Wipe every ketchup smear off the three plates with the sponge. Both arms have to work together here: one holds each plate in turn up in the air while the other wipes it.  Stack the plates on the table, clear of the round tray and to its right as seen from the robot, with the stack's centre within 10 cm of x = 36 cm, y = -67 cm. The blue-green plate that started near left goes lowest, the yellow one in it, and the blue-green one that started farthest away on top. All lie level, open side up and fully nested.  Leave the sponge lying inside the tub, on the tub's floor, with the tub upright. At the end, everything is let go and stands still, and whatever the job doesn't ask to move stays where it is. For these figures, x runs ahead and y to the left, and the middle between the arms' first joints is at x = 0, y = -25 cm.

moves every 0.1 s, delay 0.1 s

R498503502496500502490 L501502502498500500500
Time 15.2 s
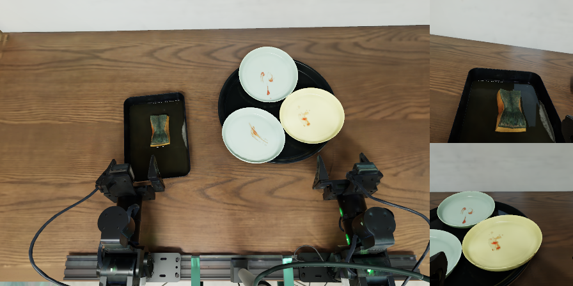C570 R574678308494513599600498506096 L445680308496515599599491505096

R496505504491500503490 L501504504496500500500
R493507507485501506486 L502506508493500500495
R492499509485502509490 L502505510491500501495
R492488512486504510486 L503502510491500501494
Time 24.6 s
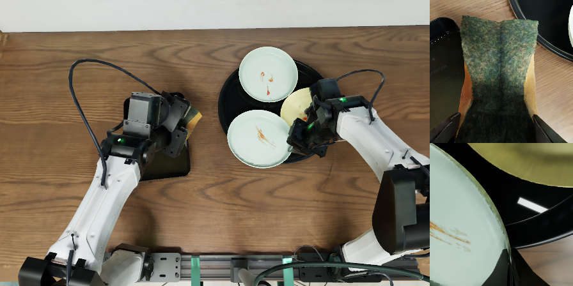C570 R550704318466594498587531461003 L473685328530582548586498449049

R505477502509494502497 L543481494505517497490
R508480499508494501497 L543482494505517497490
R509483495507494501497 L546483493505518497490
R509485495507495501497 L543486493504517498490
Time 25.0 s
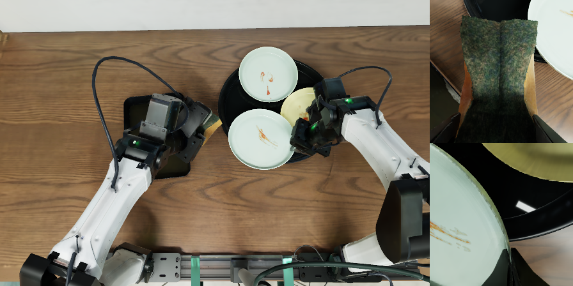C570 R551701318466594500588532466003 L483684325538581544578499437049

R509485495507494501497 L544488493503518498490
R510485494507494501497 L546488493503518497490
R509486494506494501497 L544488493503517497490
R509486494506494501497 L545488492502518497490
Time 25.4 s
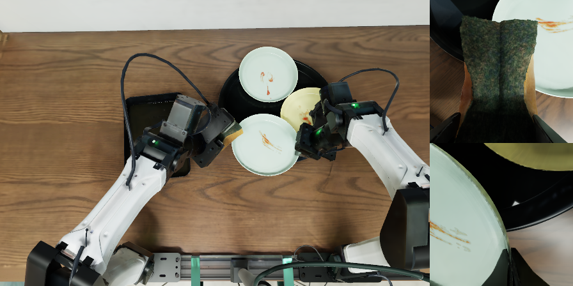C570 R554700314467594500590532472003 L498683321546581536563499422049

R509486494506494501497 L548487492503519497490
R509486494507495501497 L545488492503518497490
R509486495507495501497 L543489490502517497490
R508487495506495501497 L539489491502515497490
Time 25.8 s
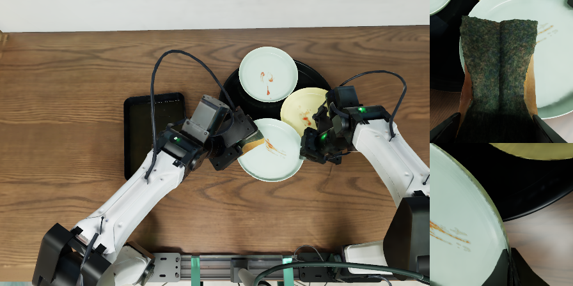C570 R556700311467594500592532477003 L510683318552581527549499413049

R507488496506495501497 L537488492502514496490
R506488497506496501497 L533489493502513497490
R505488498505497501497 L526489495502510497490
R504488499505497501497 L523489496502509497490
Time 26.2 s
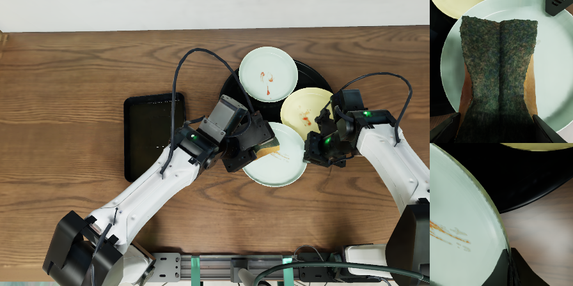C570 R558699309468595500593532481003 L519683316555581521537499407049

R504488500505497502497 L521489496501508497490
R504488500505498502497 L521489497501507497490
R503488500505498502497 L521490496501507497490
R502489499505498502497 L520490496501507497490
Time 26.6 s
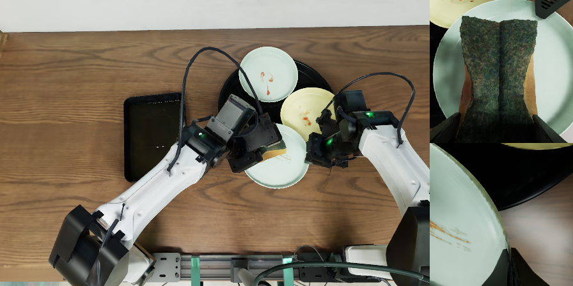C570 R559699309468595500593532483003 L523683315556581518532499405049

R503489500505498502497 L520490496501507497490
R503489500505499502497 L519490497501506496490
R502488501505499502497 L517490497502505496490
R501488501504499502497 L514490498502504497490
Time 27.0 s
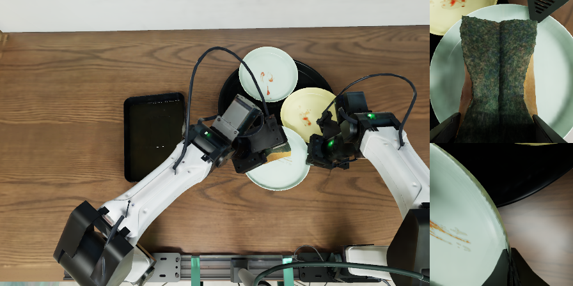C570 R560699308468595500594532484003 L525683314557581516529498404049

R501489502504500502497 L513489499502503497490
R501489503505500502497 L512489500502503497490
R501489503505500502497 L512489501502503497490
R500490501503500502497 L512489501502503496490
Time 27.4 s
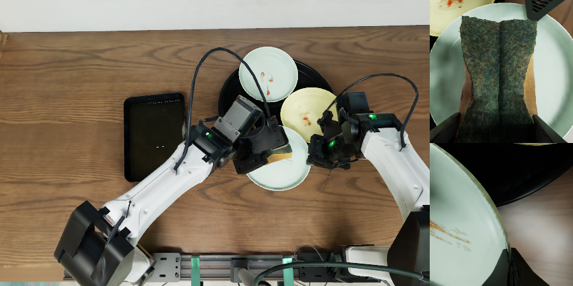C570 R560698308468595502594532485003 L526683313557581515527498404049

R499494501 L509492500501502497490
R498497502 L506496499
R498497503 L504497500
R499497503 L502498501
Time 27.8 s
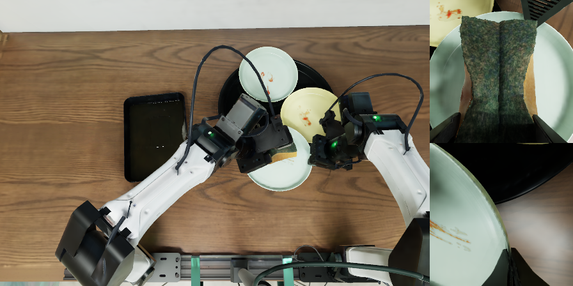C570 R560697308467594502593533485003 L529681313559579515525499403049

R499498503
R500498503
R500498503
R500498503
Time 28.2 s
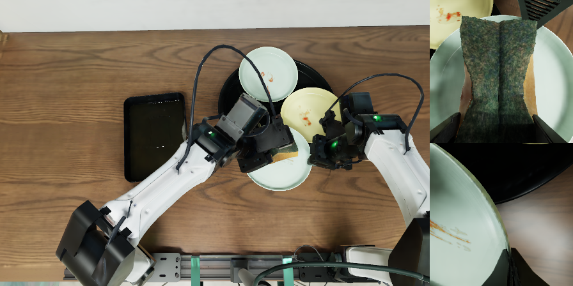C570 R560697308466594502593534485003 L529681313559579515525499403049

R500498503
R500498503
R500498503
R500498502
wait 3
L506510509499500502490
L513520517499500503490
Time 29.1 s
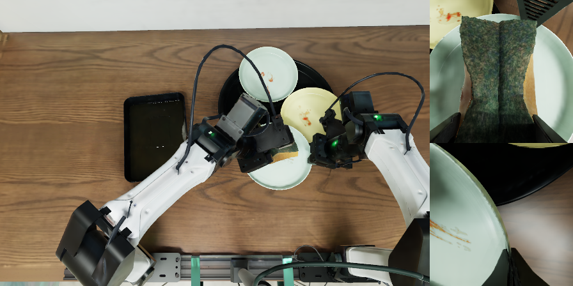C570 R560696308466594503593534485003 L529681314559579515525499403049

L505533516499500503490
L492540508
L487530500
L480536487497500504490
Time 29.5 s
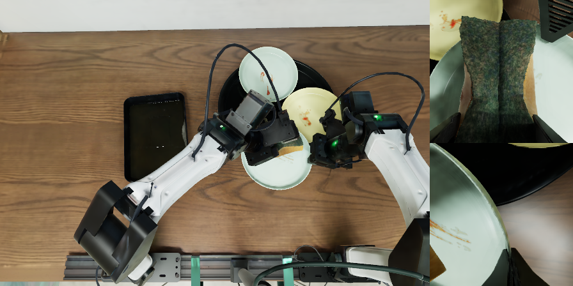C570 R560696308466594503593534485003 L534687319560578516525500403049

L480539479497500503490
L487535469497500503490
L496523465498500503490
L506511470499499503490
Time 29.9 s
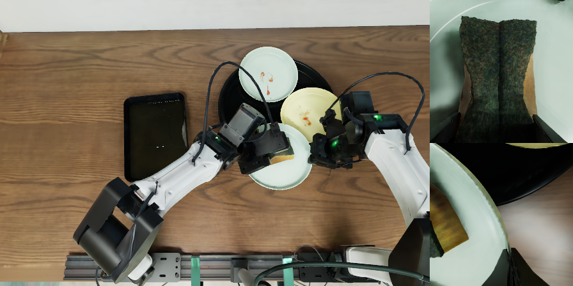C570 R560696308467594503593533485003 L530697316560579515525500403049

L511511476498499505490
L510512492498497506490
L511511505498496506490
L507511519497496505490
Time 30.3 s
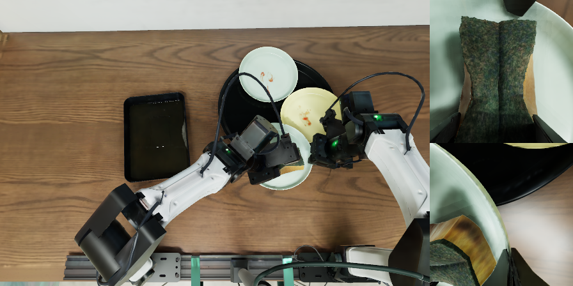C570 R561696308467594503593533485003 L537697310560578514522500402049

L500512526497496505490
R498500500 L489511529498497504490
R497499499 L480510532499497504490
R496499499 L471510525499497504490
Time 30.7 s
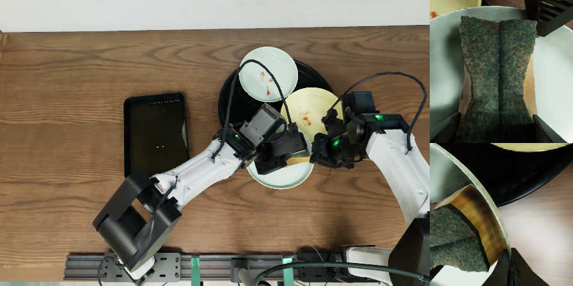C570 R561696309468595504593533485003 L540697317560579511522497402049

R498500499 L467511518500497503490
L466511504500498503490
L464512492500498504490
L468512478500497505490
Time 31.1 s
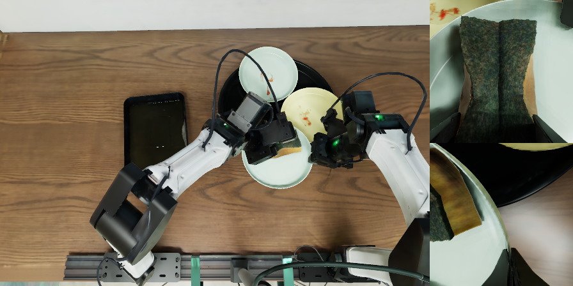C570 R561696309466594504593534484003 L535697322562578511522497403049

L475512469501498505490
L488512465500498505490
L498512463500498506490
L507513469499497506490
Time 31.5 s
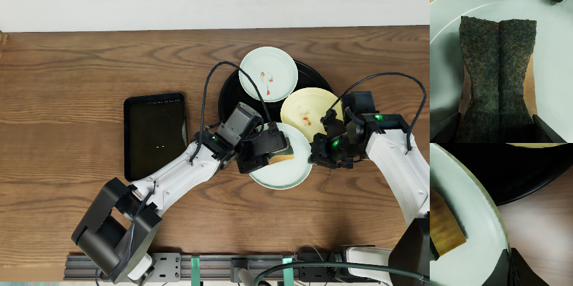C570 R560696308466594503593534485003 L531697315562577514522500403049

L510513477498496507490
L509513493497495507490
L510512506497496506490
L506512520497496505490
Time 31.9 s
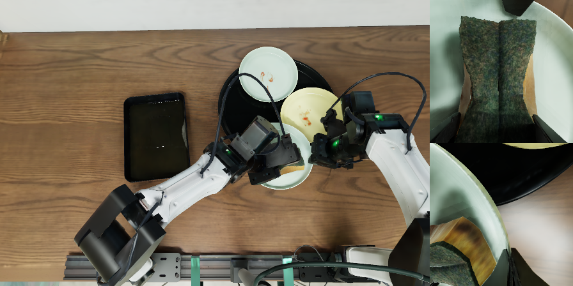C570 R561696308466594503593534485003 L537697310561578514522501402049

L500512526497496505490
R498500498 L490511528498497504490
R497500498 L480511532498497504490
R497500498 L471510525499497503490
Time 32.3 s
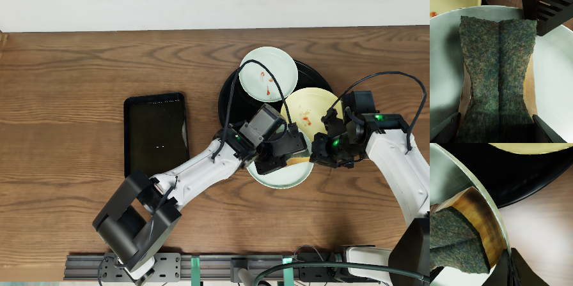C570 R561696309468595504593533485003 L540697317560579511522497402049

R498500498 L466511518500498503490
R499500498 L465512503500498504490
L464513491500498504490
L468513478500497505490
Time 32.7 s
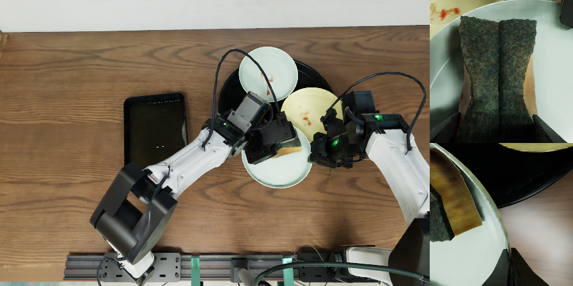C570 R560696309466594504593534485003 L535697322562578511522497402049

L475512469501497505490
R502501501 L489500467500498506490
R502501501 L500488468499497506490
R502501501 L507474482499497505490
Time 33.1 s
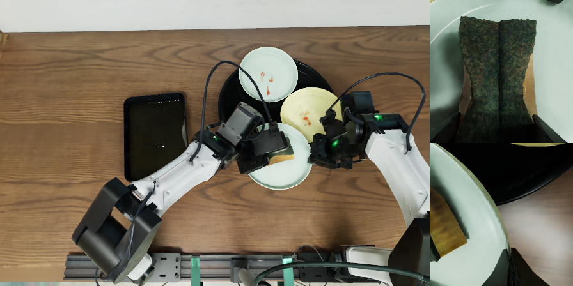C570 R560696308466594503593534485003 L531696315561579513522499403049

R502501501 L511459500500496503490
R503501501 L499452512503496498490
R503501500 L486457510504496496490
R503501500 L481478500502497498490
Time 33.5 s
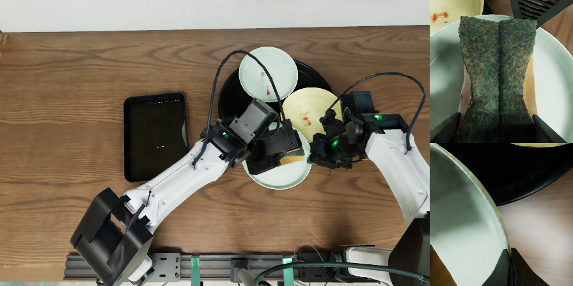C570 R560696308465594503593535485003 L534686313559580512523498403049

R502501500 L487484501502498498490
R502501500 L492492498
R502501500 L493496498
R502501500 L493496498
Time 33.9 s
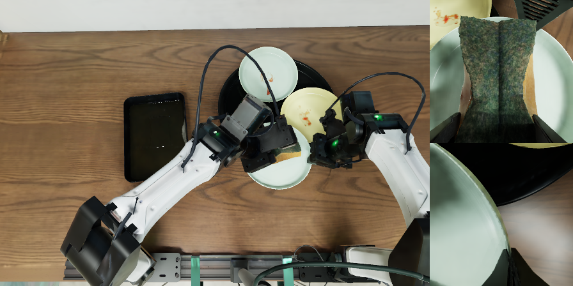C570 R560696308465594503593535485003 L531682313559579514525499403049

L493496498
L495496498
L496498497
L497502497
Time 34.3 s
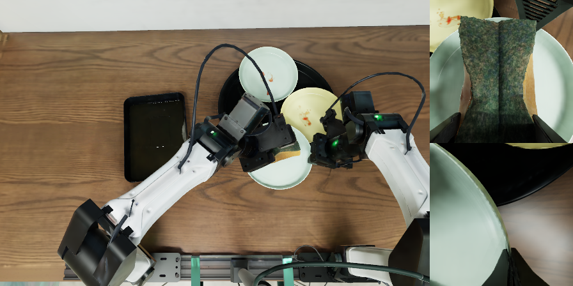C570 R560696308466594503593534485003 L530680314560579515525499403049

L497505498
L497506498
L498505498
L499503499
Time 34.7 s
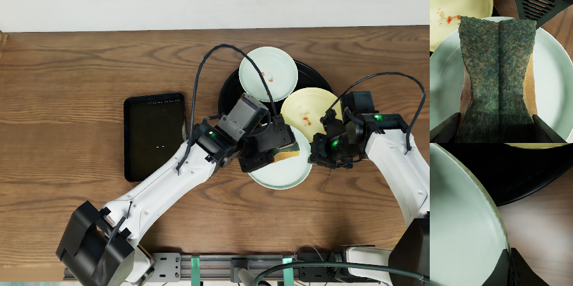C570 R560696308466594503593534485003 L530680313560579515525499403049

L500502499
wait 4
R512501500500504500497
R523501501500509500497
R535501501500514500497
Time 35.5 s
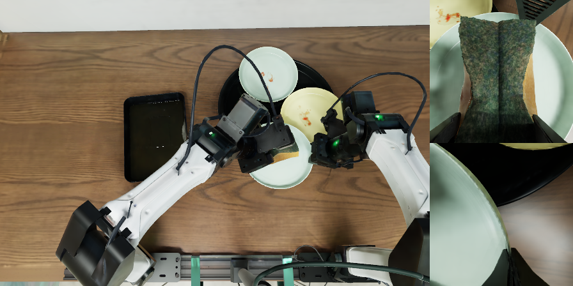C570 R561696309466594503593534485003 L529681313560579515525499403049

R541501500500515499497
R537502499500514499497
R537503498500513499497
R539503498500514500497
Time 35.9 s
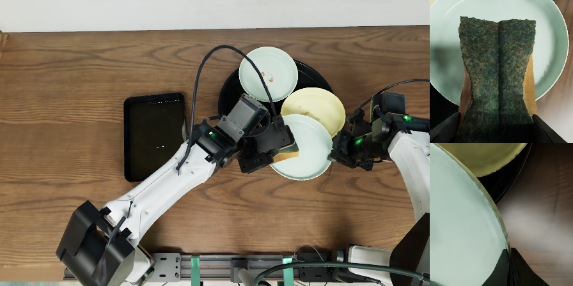C570 R573696310468594510589533468003 L529681313560579515525499403049

R537503498499513500497
R537503500499514500497
R538504502499514500497
R538503504499514500497
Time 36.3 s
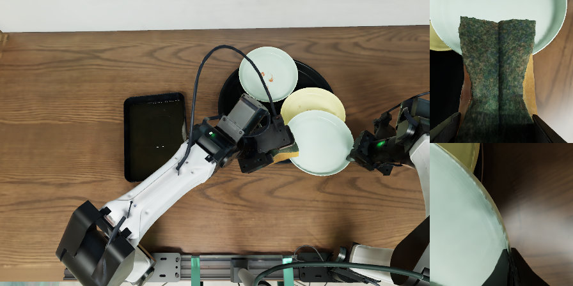C570 R587697309471594516581533452003 L529681313560579515525499403049

R540501506500514500497
R542500507500516500497
R540500506500515500497
R540501506500516500497
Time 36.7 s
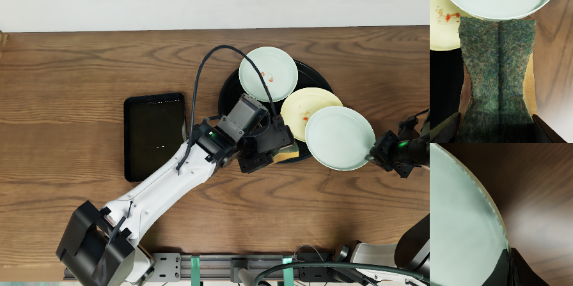C570 R598697309474594520574533441003 L529681313560579515525499403049

R543501506500517500497
R541501505499516500497
R541504505499517500497
R543506505499518500497
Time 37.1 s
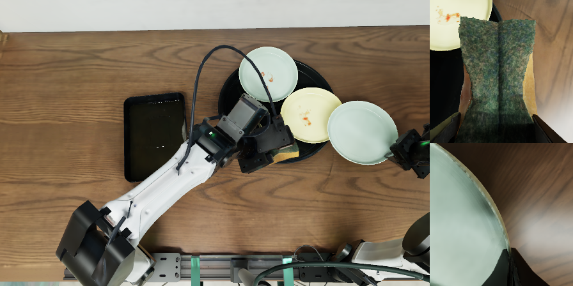C570 R612697311478594525561533428003 L529681313560579515525499403049

R540507504499517501497
R533516503499513501497
R526523503499509501497
R520526501499507501497
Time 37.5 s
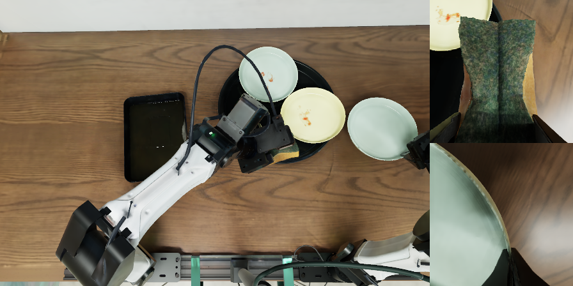C570 R622700312483594528551533421003 L529681313560579515525499403049

R516525499498506502497
R509518497498504502497
R503519495497503503497
R501519496497502502497
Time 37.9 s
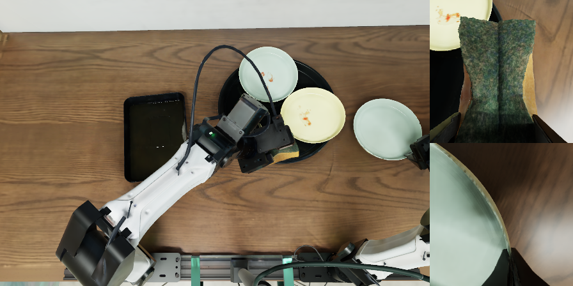C570 R628705313485594530548534419003 L529681313560579515525499403049

R499522495497502503497
R497523492496502504497
R496522492496502504497
R496521492496502504497
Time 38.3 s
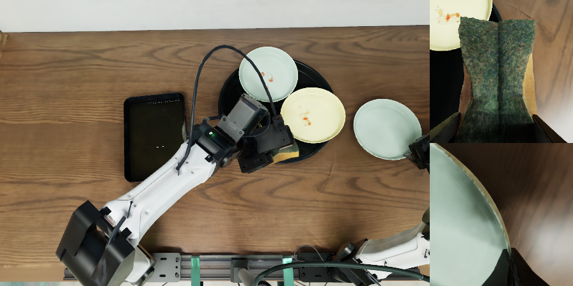C570 R629708314486594531548534419003 L529681313560579515525499403049

R496521492496502504497
R496520491496502504497
R496517492496502504497
R496514492496502504497
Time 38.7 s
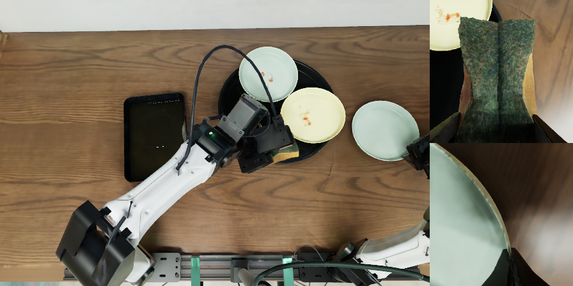C570 R629711314486594531548534419003 L529681313560579515525499403049

R496513492497502503497
R497512492497502503497
R496512492497502503497
R497510494497502503497
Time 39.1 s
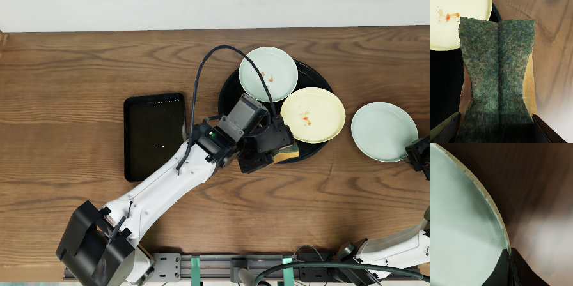C570 R629712313485594530547533418003 L529681313560579515525499403049

R498506496498502502497
R499503498
hold
hold
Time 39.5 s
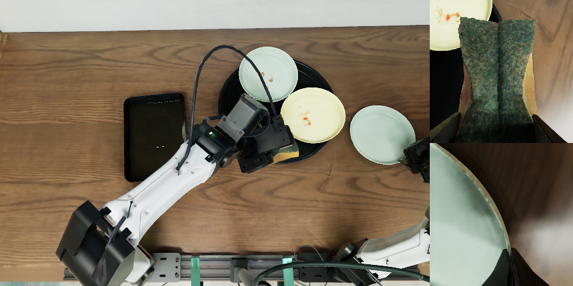C570 R628714312484595528545533417003 L529681313560579515525499403049

hold
hold
R501499500500499500527
R500499500500499500527
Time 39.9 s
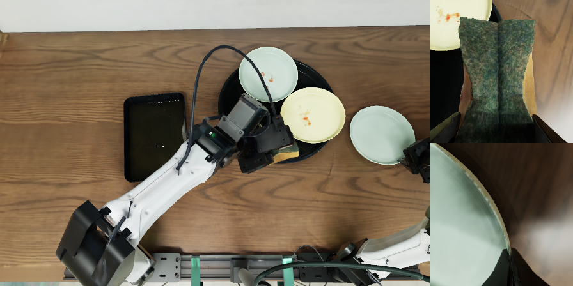C570 R628714312484595528545532417007 L529681313560579514525499403049

R501499501500499500517
R500500501
R500499501
R501499501
R501495500
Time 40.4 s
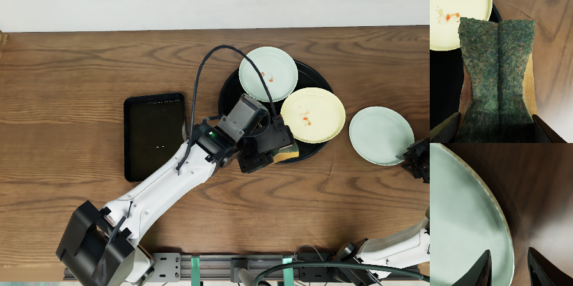C570 R628715312484595528545532417028 L529681313560579514525499403049

R502490500
R504482500
R507473502503500497500
R510464503504500496500
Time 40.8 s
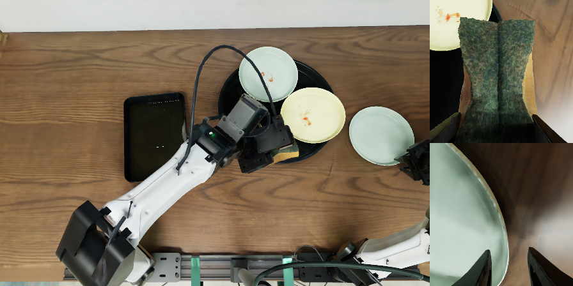C570 R626714310480595525543531415029 L529681313560579514525499403049

R511456504505499495500
R510452508505494493500
R506453510505490493500
R493462519504484492500
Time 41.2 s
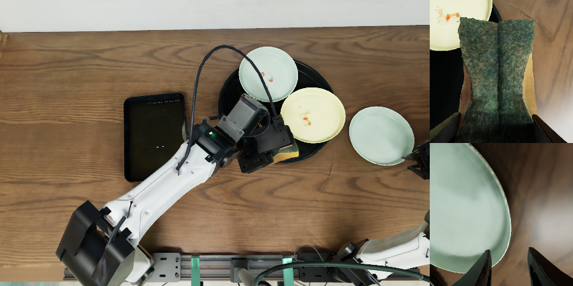C570 R627705309479595523544531416029 L529681313560579514525499403049

R482471527504480492500
R480478526503482492500
R478481527503482493495
R476484527502482493495
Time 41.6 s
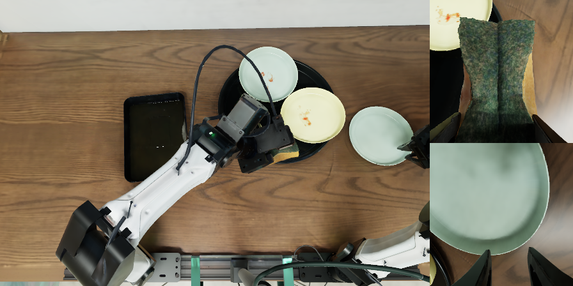C570 R622700314478595520558530424028 L529681313560579514525499403049

R479485525502484493500
R477490526501483494500
R475493527500482494500
R478495525500484495500
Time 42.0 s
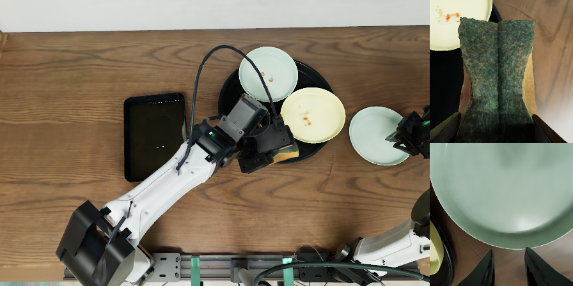C570 R614697321478596516572527436024 L529681313560579514525499403049

R475498526500483496500
R474498527499482495500
R477498524500484496500
R478498523500484496500
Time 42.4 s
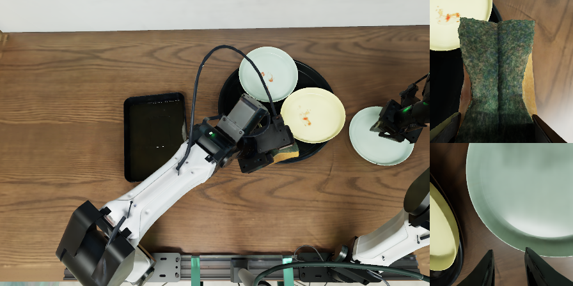C570 R605698329478597511583524449024 L529681313560579514525499403049

R482498520500486496500
R482498521501487496500
R483498518501488496500
R488497514501491497500
